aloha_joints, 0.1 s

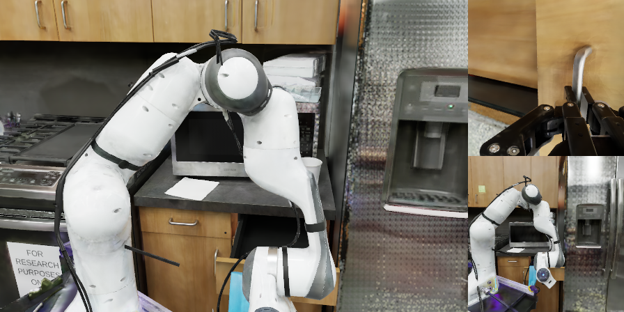R joints -31 40 -18 -143 107 106 -87, 382 -181 -96, 79 40 -47, 43 20 88, 11. Camera -383 -598 608, 76 55 -35, 59 -81 0
[-0.545, 0.696, -0.322, -2.495, 1.867, 1.848, -1.525, 0.12]

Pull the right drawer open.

[-0.560, 0.706, -0.333, -2.487, 1.838, 1.835, -1.538, 0.00]
